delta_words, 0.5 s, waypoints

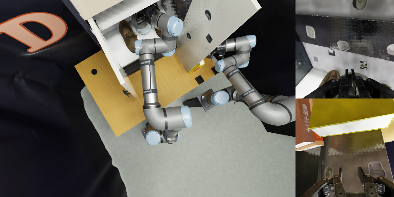R 357 932 419, -90 43 0, 0 0 -100, 42. L -63 743 573, -63 47 62, 69 -5 73, 10. Camera 1288, 0 100 8, 100 0 0

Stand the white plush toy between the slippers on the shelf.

R right 0 close 1 L down 5 near 1 tipaway 0 close 10
